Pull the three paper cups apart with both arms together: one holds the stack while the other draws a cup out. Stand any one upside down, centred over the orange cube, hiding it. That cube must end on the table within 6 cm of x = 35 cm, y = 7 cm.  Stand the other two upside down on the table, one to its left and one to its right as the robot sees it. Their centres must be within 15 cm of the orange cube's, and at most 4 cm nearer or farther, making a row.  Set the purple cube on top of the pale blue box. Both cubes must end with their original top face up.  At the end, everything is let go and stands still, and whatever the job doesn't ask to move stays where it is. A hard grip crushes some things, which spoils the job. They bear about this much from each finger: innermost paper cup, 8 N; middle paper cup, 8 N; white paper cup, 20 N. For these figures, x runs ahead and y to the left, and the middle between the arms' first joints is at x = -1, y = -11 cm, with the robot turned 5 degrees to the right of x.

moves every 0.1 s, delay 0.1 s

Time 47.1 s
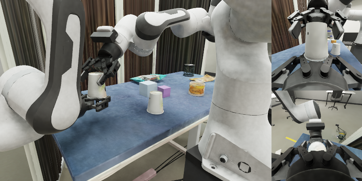C518 R460533377458562434415498553079e597476449 L468550390548508587588500452061e491439334

R503502499
R503501500
R502501500
hold
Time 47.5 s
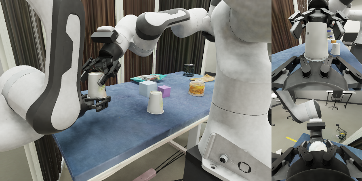C518 R460533377458562434415499553079e597476449 L468550390548508587588500452061e491439334

hold
hold
hold
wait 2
R499500499499500500464
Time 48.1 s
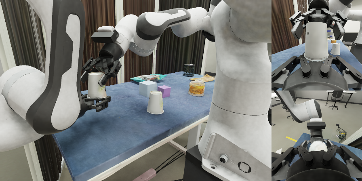C518 R461533377458563434415499552079e597475450 L468550390548508587588500452061e491439334

R499500499499500500464
R499500500499500500466
R499500500500500501481
hold
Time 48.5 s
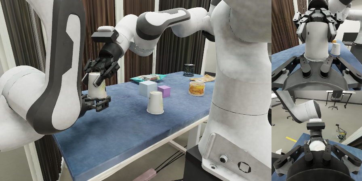C518 R461533378458562434415499553045e597475450 L468550390548507587588500452061e491439334

hold
hold
hold
R500497499
